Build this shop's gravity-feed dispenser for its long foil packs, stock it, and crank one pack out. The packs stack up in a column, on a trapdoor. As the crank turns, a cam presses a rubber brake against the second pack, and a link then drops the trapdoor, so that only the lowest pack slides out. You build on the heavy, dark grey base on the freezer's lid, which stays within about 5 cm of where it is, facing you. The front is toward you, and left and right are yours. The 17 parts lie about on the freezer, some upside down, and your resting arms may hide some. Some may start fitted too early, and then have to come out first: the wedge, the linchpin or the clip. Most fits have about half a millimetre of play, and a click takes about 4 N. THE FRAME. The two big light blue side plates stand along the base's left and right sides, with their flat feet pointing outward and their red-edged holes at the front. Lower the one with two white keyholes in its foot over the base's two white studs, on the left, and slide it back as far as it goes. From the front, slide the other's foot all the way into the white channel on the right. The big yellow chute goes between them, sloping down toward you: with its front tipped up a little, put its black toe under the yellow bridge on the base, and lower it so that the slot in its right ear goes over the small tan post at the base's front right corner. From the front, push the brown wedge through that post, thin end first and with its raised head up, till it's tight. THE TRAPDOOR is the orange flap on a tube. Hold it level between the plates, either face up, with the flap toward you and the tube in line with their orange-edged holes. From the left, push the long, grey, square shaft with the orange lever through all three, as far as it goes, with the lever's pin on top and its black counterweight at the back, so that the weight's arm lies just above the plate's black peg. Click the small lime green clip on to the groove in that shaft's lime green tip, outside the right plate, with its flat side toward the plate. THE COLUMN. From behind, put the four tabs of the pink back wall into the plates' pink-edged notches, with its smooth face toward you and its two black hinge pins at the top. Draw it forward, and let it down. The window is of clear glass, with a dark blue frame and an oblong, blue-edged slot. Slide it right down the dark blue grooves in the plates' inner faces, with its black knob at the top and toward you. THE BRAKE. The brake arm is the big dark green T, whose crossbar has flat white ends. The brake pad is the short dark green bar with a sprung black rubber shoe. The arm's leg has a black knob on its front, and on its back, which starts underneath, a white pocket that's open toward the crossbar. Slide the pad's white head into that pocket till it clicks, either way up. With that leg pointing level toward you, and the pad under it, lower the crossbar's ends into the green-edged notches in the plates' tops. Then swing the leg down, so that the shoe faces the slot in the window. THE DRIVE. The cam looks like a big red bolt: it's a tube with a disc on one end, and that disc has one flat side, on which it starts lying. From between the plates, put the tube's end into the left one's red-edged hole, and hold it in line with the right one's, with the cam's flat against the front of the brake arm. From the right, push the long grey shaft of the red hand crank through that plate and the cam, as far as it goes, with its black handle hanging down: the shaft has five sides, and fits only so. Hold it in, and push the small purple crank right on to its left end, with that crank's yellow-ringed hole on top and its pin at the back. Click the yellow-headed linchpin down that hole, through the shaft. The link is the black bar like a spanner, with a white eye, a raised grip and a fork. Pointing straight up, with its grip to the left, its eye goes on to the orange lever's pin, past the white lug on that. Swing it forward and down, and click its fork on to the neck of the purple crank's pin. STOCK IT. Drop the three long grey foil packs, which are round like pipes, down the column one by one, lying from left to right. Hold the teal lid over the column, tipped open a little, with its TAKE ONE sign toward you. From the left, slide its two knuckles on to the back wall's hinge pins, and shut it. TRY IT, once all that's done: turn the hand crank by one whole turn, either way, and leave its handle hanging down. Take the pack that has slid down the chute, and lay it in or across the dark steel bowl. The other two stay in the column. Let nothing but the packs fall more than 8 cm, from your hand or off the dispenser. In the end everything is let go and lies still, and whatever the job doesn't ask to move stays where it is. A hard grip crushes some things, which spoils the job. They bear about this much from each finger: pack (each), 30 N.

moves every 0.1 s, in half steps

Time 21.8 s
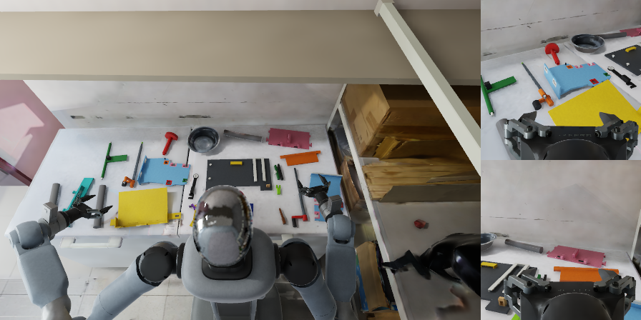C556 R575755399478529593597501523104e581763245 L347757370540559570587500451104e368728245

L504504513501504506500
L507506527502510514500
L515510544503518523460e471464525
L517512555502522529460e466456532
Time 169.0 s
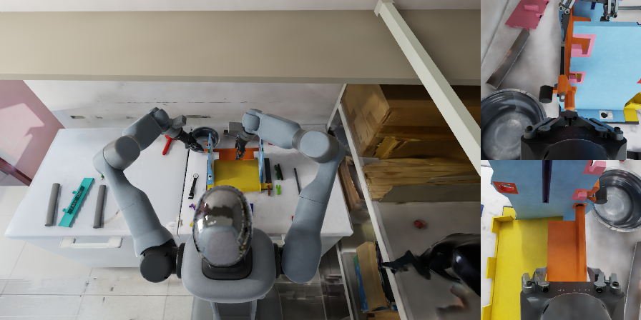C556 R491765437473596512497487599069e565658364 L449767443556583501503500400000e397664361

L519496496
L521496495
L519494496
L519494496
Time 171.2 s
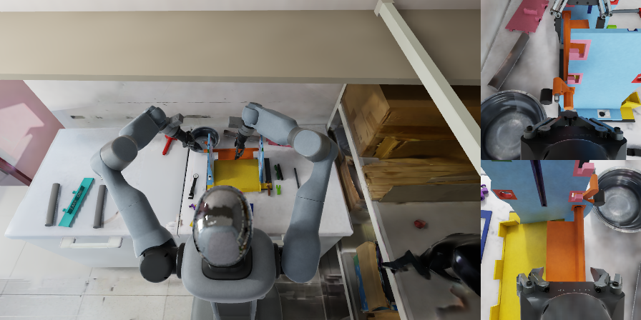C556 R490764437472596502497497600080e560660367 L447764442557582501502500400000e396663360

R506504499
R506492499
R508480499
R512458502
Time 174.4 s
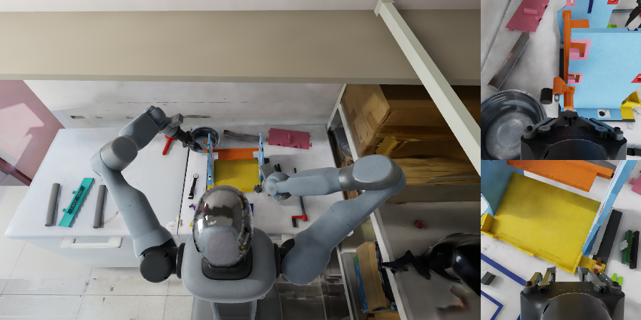C556 R520776394482588544592499540037e597651336 L447764442557582501502500400000e396663360

R539514495500520502500
R541512495500520500500
R559514497502530500500
R541512495502520500500e526522489
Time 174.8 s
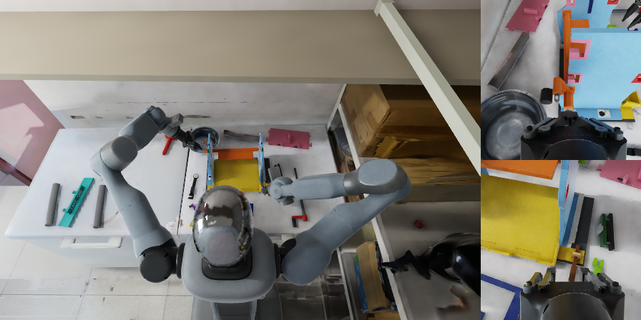C556 R530779394490588547597498524037e601654333 L447764442557582501502500400000e396663360

R535510492502518500500e526524489
R541510493502522500500
R541510491502522500500
R523506495500512500500
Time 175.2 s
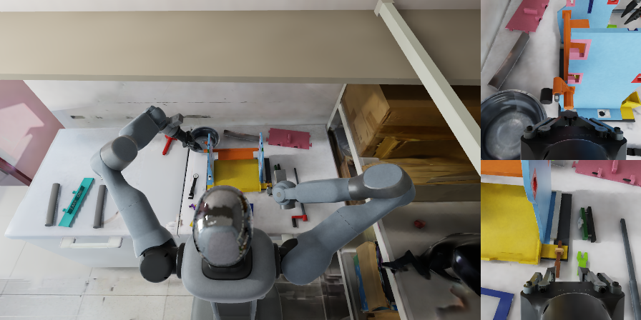C556 R538780393497587550599498510037e605657331 L447764442557582501502500400000e396663360

R519506492500510500500
R523504493502512500500e517518490
R521506491500510500500e520518488
R515504494500508502500
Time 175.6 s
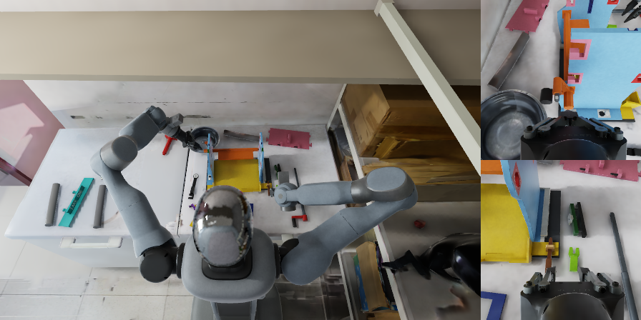C556 R542781392500587550600498504037e607660330 L447764442557582501502500400000e396663360

R512502498502508500500
R515502496502508500500
R513504496500506500500
R513504496500506500500
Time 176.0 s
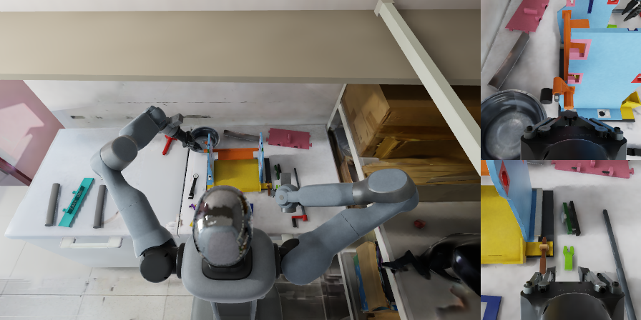C556 R545782391503586551600498498037e609661329 L447764442557582501502500400000e396663360

R510502497500506500500
R506500497
hold
hold
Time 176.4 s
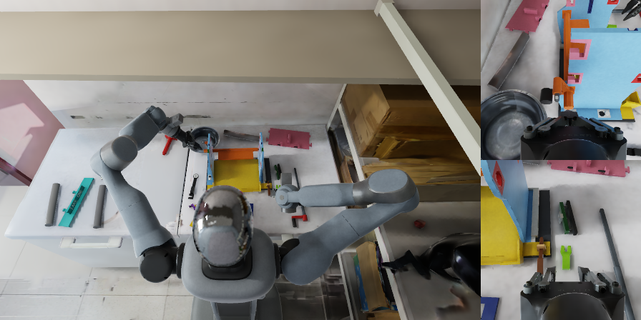C556 R546782391504586551600498497037e609661329 L447764442557582501502500400000e396663360

hold
R504526515
R506550529500504500500
R505540521
R502530518e497522526
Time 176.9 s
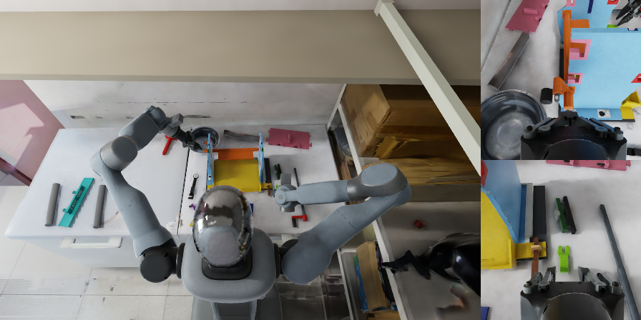C556 R547789395505586550600498495037e607664335 L447764442557582501502500400000e396663360

R499532522e497526526
R500524514
R499512510
R497508510
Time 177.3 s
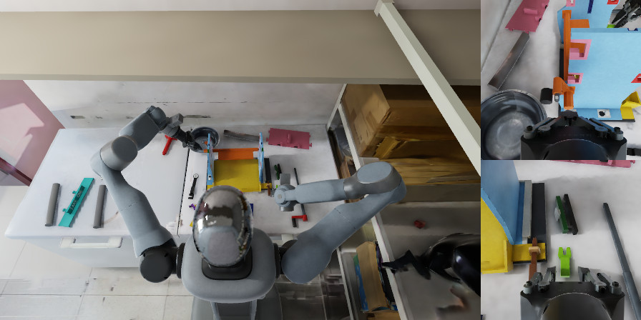C556 R547793397505586550600498494037e606667339 L447764442557582501502500400000e396663360

R497506508
R498502504
R498500504502498502463
R498500502502498502463
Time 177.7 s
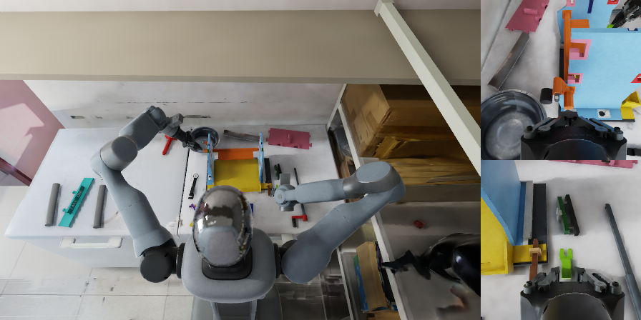C556 R547794398504586551600498495020e606668339 L447764442557582501502500400000e396663360

R500500500500500500475
R500500500500500500485
R500500500500500500485
R500500502500500500485
R500496502
R500492500
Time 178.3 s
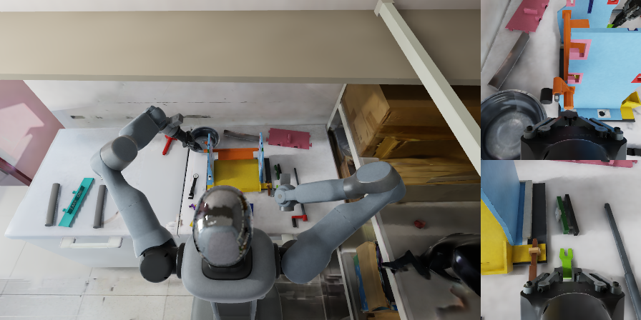C556 R547794398504586551600498495016e606667339 L447764442557582501502500400000e396663360

R500480500
R500470500
R500466502
R498466502
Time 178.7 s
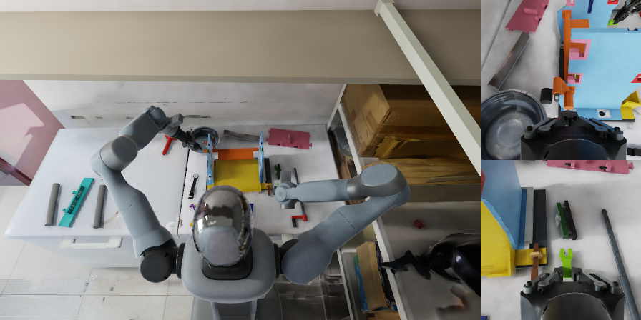C556 R547788398504586550600498495016e607665335 L447764442557582501502500400000e396663360

R498480500
R498492500
hold
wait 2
R486480498501498504490
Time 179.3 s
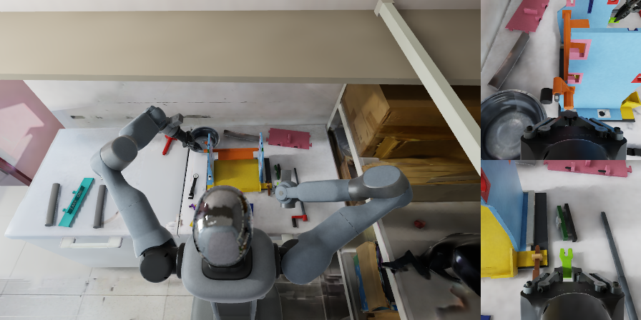C556 R546786398504586551600499495016e608664333 L447764442557582501502500400000e396663360

R472460496503498510490
R446438493502494518490
R429428487501490524490
R421424484504488531490e549538432
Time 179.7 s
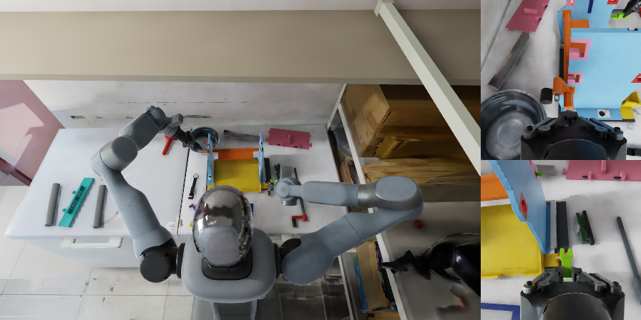C556 R535774395489585551599513500016e613665323 L447764442557582501502500400000e396663360

R418430478502486532490e550556436
R420436480502486534490
R425434490504488535490
R439430504504490535490
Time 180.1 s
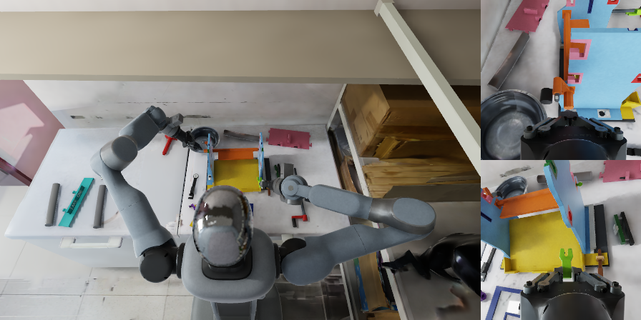C556 R519760391463579549592537510016e622675311 L447764442557582501502500400000e396663360

R449424518508490535490e525556461
R467418534510494535490e525566459
R477418539510496535490
R490416545510498535490
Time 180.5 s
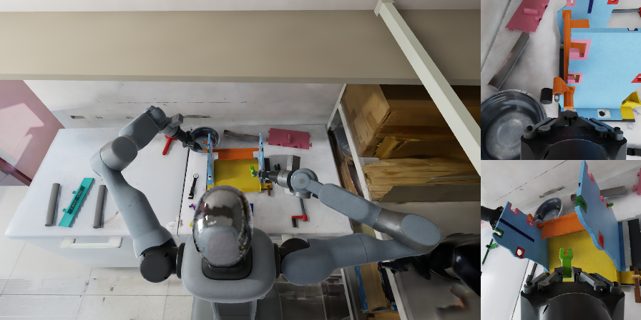C556 R511743397441563551579559518016e626686303 L447764442557582501502500400000e396663360

R499416542510498534490
R510412546512500534490
R519412545512500536490
R534422549510502535490
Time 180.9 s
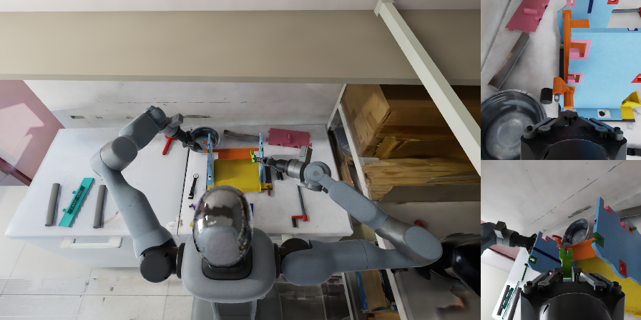C556 R513725405427541554561576524016e628694297 L447764442557582501502500400000e396663360

R546430554508504535490
R556460553504504531490
R562488552501504526490
R561502546497504524490
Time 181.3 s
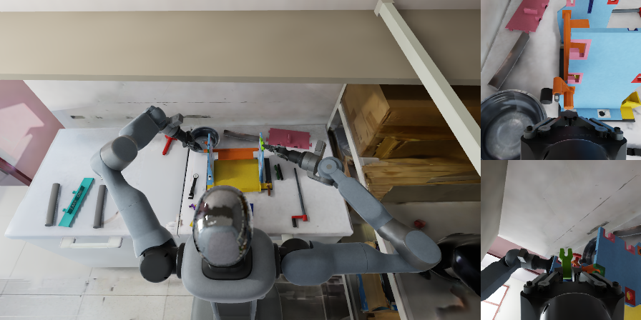C556 R523717415420522556542587526016e628697295 L447764442557582501502500400000e396663360

R555520543495504522490
R553538543496504520490
R549550541494502517490
R538558537492500517490
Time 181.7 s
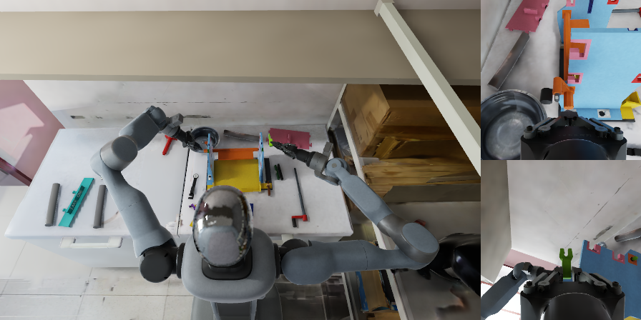C556 R532722422418511556528593523016e627695299 L447764442557582501502500400000e396663360

R526570532492500515490e494494548
R523576527492500513490e494504550
R515576524492498513490
R507576523493498511490
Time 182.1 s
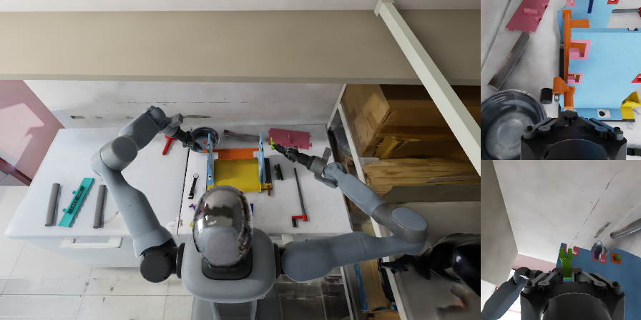C556 R535736427416504554517597520016e626693310 L447764442557582501502500400000e396663360

R506580519493498511490
R504580515493498511490
R500580514493498511490
R498580514493496511490e480538560
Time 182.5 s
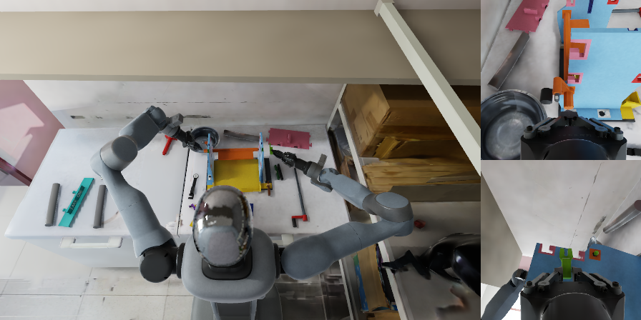C556 R534750430415499552508599515016e622695324 L447764442557582501502500400000e396663360

R495578511495496509490e481548552
R493568509497498510490
R491556507497498508490
R493544505497498506490
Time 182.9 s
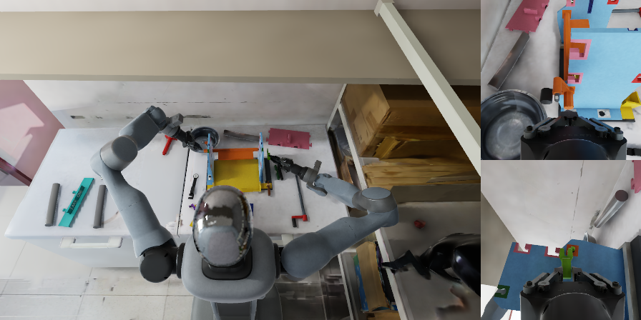C556 R533763431414494550501599513016e618703333 L447764442557582501502500400000e396663360

R495530505
R487514504e498520502
R482502502e502516496
R482500498
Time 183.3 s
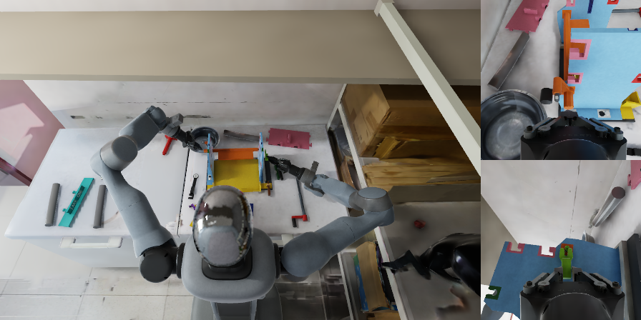C556 R530765432414494550500599513016e617706335 L447764442557582501502500400000e396663360

R484502498
R484500500
R482500500
R482500498
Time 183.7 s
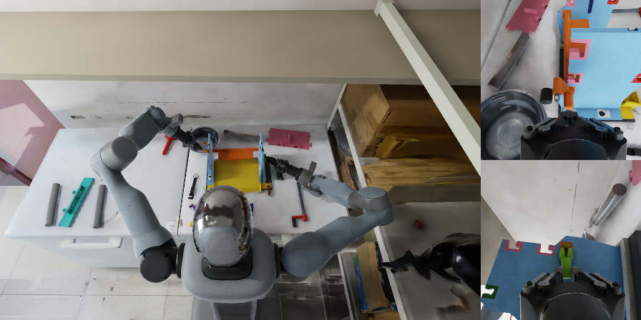C556 R527765432414494550500599512016e617706335 L447764442557582501502500400000e396663360

R486502498e503514494
R492502499e503514492
hold
hold
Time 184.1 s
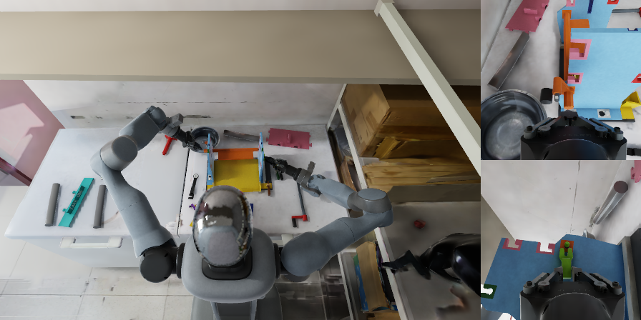C556 R526765432414493550500599513016e617708335 L447764442557582501502500400000e396663360

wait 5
R496500503
R493502507
R493500511
R496498514
R498498514
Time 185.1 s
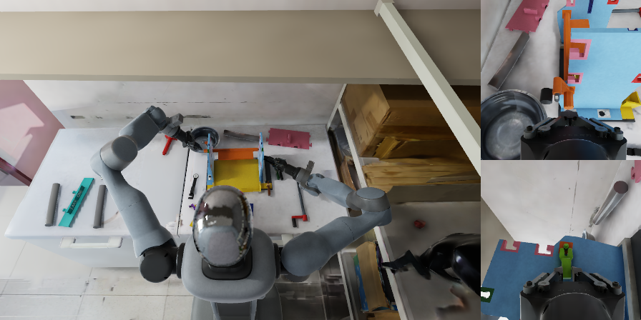C556 R525766434414494550500599512016e616708336 L447764442557582501502500400000e396663360

R498498514e500512498
R498498512e500514498
R502498514
R502498516
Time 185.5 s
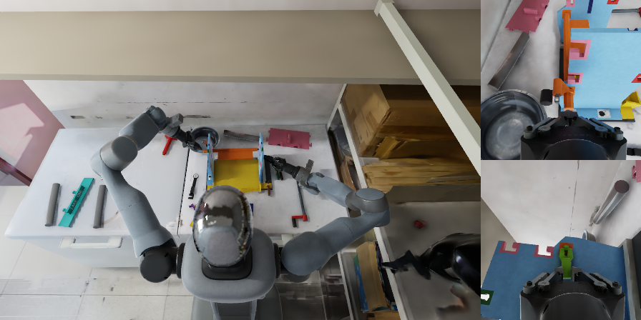C556 R525765435413493549499599512016e616710336 L447764442557582501502500400000e396663360

R500500500500500500490
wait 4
R499500506
R501500508
R501498508
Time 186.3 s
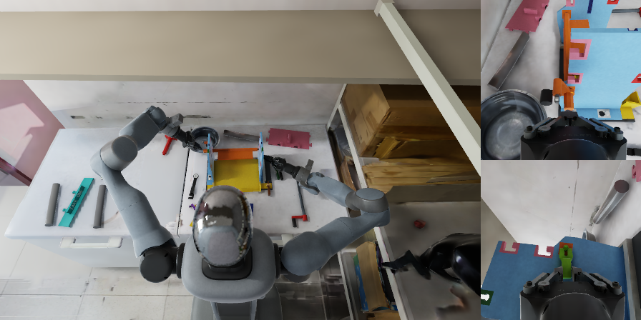C556 R525766435413493549499599512016e616710336 L447764442557582501502500400000e396663360

R501500506
R499500506
R499500506
R501500506
R501500506
R499500506
R499500506
R500500502
R500500498
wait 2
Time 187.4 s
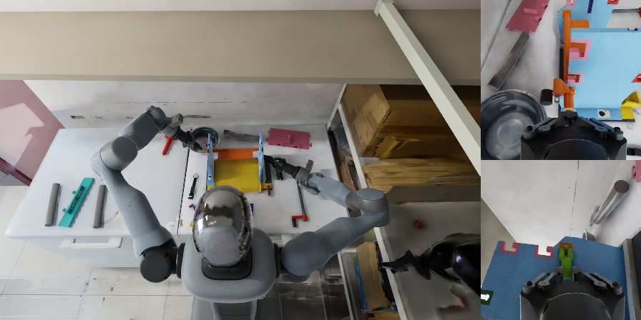C556 R525766434413493549499599512016e616710336 L447764442557582501502500400000e396663360

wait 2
R502500500
R504498502502504498490
R501498506
R501496508
R500496512
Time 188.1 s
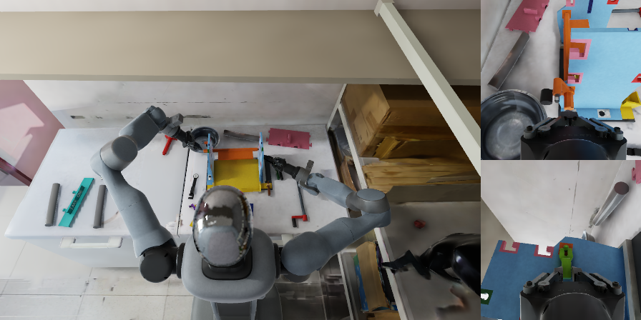C556 R525766435414494550500599512016e616710335 L447764442557582501502500400000e396663360

R502496516
R502496518
R500500500500500500490
hold
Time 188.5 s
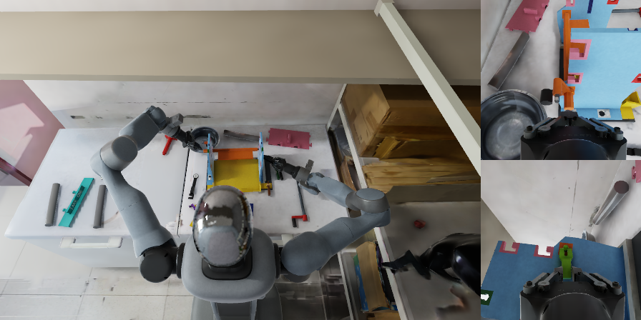C556 R525766435413494549500599512016e616710336 L447764442557582501502500400000e396663360

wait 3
R499500506
R499498508
R501498508
R501498508
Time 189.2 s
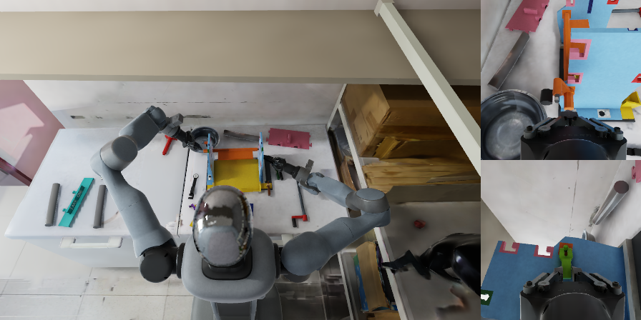C556 R525766435413494549500599512016e616710336 L447764442557582501502500400000e396663360

R499500508
R499500508
R501498508
R501498508
R501500508
R501500508
R500500502
R501500496
R502498496
R504496499
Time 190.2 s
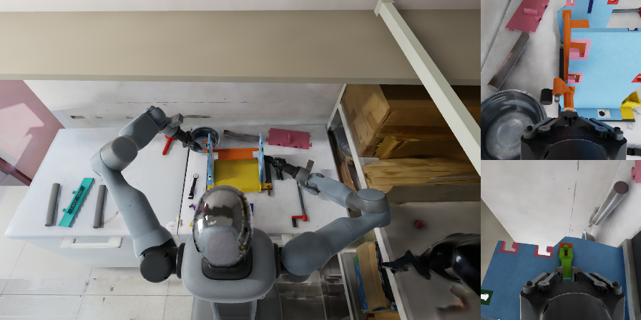C556 R525766434413494550500599512016e616710335 L447764442557582501502500400000e396663360

R501496504
R501496508
R500496512e500512500
R500496514e498512500
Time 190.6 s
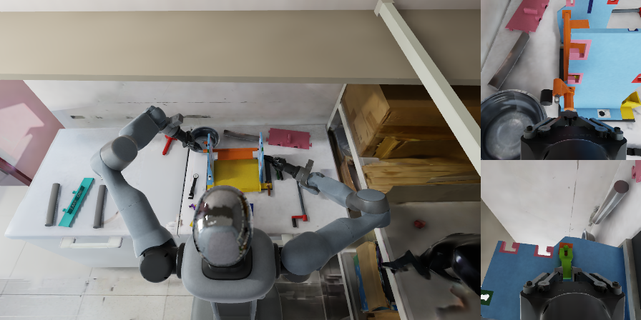C556 R525766435413494549500599511016e616710335 L447764442557582501502500400000e396663360

R502496516
R504496519
R503494521
R503494523
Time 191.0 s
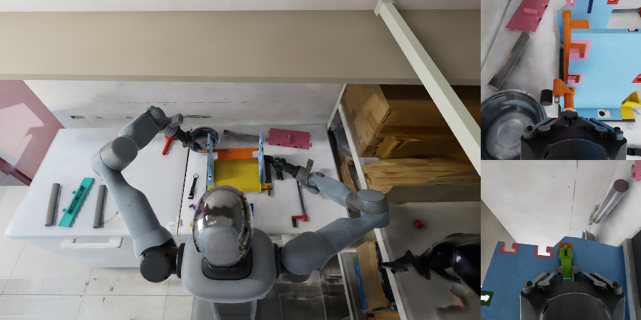C556 R525766435413494548499599511016e616711335 L447764442557582501502500400000e396663360

R500500500500500500490
R500500500
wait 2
R500500500
R501500496
R500500498502502500490
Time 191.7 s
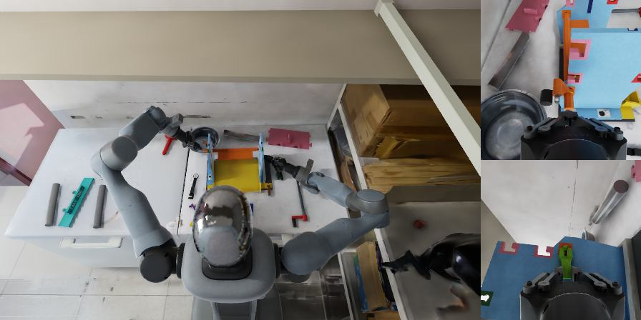C556 R525766435413494549500599511016e616711335 L447764442557582501502500400000e396663360

R498500498502506500490
R498498502
R499498506
R499498510
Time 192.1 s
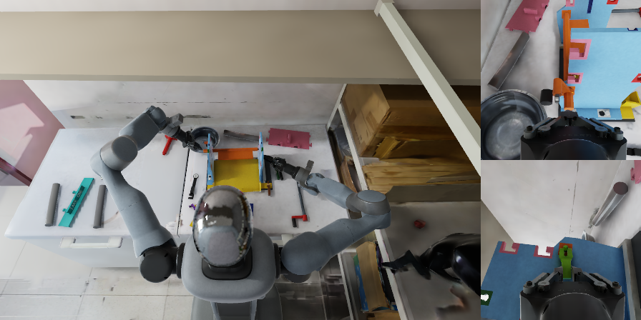C556 R525766435414494550500599512016e617711334 L447764442557582501502500400000e396663360

R498496514
R498496516
R500500500
R500500500500500500490
